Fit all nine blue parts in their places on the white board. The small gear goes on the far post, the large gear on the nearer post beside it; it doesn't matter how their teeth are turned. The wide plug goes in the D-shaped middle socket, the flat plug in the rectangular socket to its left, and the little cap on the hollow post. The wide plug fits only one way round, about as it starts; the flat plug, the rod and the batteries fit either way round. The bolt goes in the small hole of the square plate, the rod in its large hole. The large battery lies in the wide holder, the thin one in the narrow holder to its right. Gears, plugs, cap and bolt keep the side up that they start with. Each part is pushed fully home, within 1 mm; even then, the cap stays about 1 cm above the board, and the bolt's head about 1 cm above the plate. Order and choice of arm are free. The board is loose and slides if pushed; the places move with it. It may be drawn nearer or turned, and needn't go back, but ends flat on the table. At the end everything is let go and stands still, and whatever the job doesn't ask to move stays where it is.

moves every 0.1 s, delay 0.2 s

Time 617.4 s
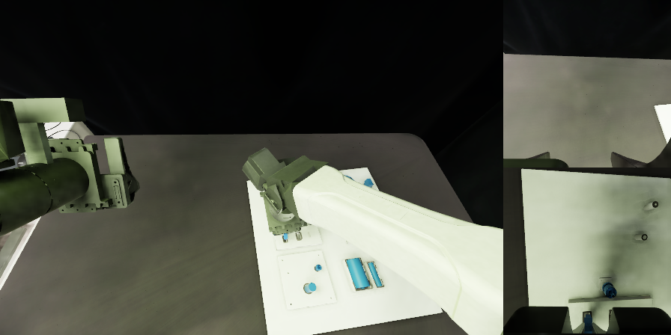C556 R522635289509597523598487514007 L440588295496567574600499506073

R500503498
R500504498498499499493
R500504497
R500505498
R500506497497499498493
R501507497497499498493
R501508497497499498493
R501510497497499498493
R501511497496499497493
R502511497496499497493
R502511497496499497493
R502511497496499497493
R502511497496499497493
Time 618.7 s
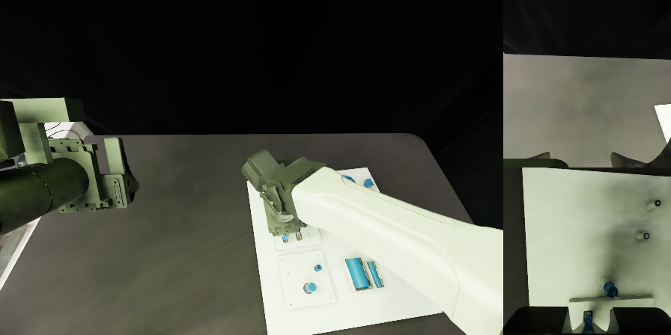C556 R521635289509597523598487515007 L440588295496567574600499506073

R502511497496500497493
R502508498497500498493
R500504499
hold
hold
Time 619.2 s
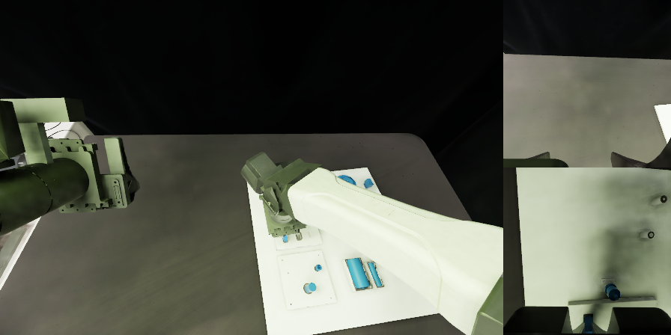C556 R522638288511597521598486515007 L440588295496567574600499506073

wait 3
R500501500502500504493
R501502499505500507493
R503502497506500510493
R503503496507499512493
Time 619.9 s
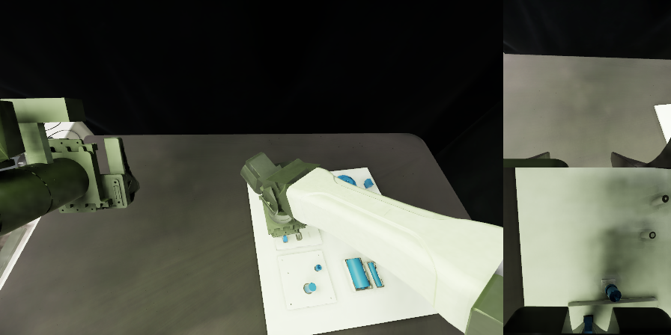C556 R522638288510597522598486515007 L440588295496567574600499506073

R503505495505499511493
R503506495503499509493
R503504496501499506493
R502504496499500504493
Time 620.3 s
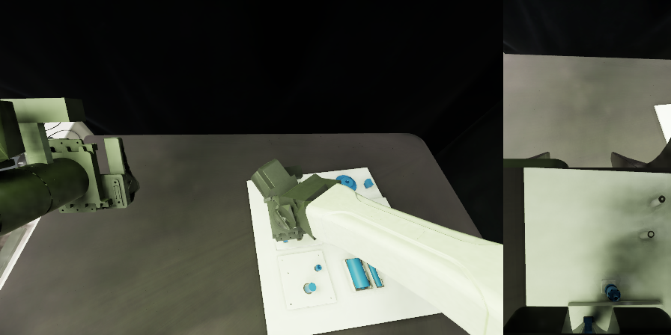C556 R522639288501595530599494515007 L440588295496567574600499506073

R502504496
R502504496
R502504496
R502504496
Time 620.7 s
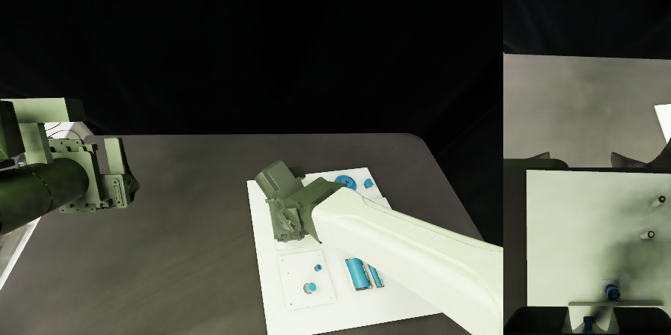C556 R522639288499595530599497515007 L440588295496567574600499506073

R502504496
R502504496
R501502497
R500499498
R500499498499500502514
R500499498500500502506
R500498498500500502516
R501497499
R501493499500500502508
R501491499
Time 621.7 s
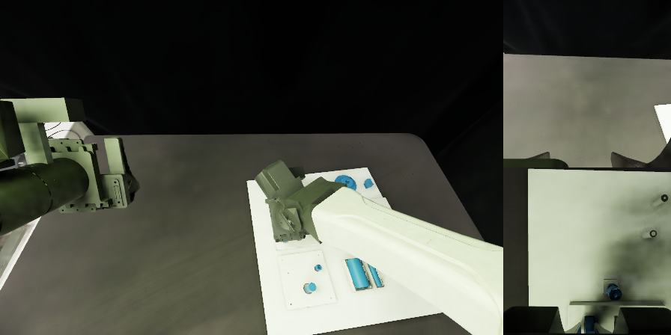C556 R522639288498595530599497515020 L440588295496567574600499506073

R500483500
R498476503502500503500
R496466507503500504500
R494459510505500505500
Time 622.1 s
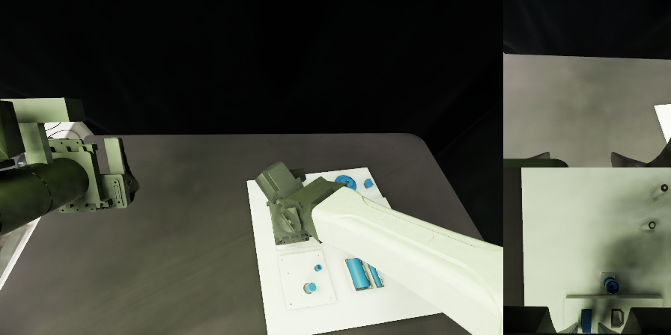C556 R523639285500597526599496515023 L440588295496567574600499506073

R502456514506500506500
R510454518507500506500
R529463527507499505500
R542472533507498505500
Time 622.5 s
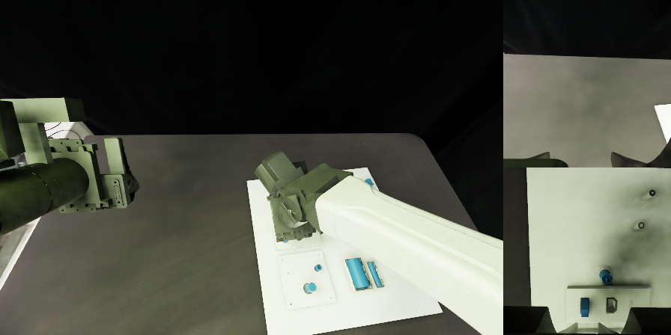C556 R524632286501597524599495515023 L440588295496567574600499506073

R553480534506497504500
R554482534506495503500
R552482536507493503500
R551483538508493503500
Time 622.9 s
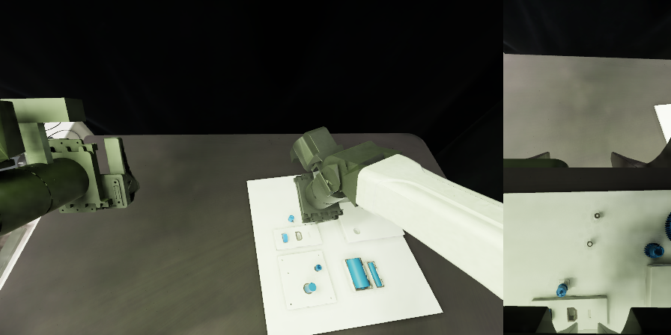C556 R539628295501597524599497511023 L440588295496567574600499506073

R553487538507493502505
R554491536505492502505
R554492536504492501505
R554491535504492501500
